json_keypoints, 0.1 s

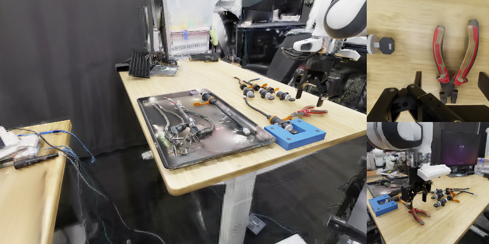R 417 -240 48, 1 4 -100, -96 26 0, 77. Camera 206 534 346, 66 -58 -48, -67 -74 -3
{"arm": {"points": [415.2, -244.4, 167.9, 463.6, -253.0, 48.1, 369.8, -227.4, 47.9]}}

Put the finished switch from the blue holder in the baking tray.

{"arm": {"points": [410.7, -227.0, 184.9, 445.7, -229.2, 64.7, 374.7, -220.4, 65.2]}}
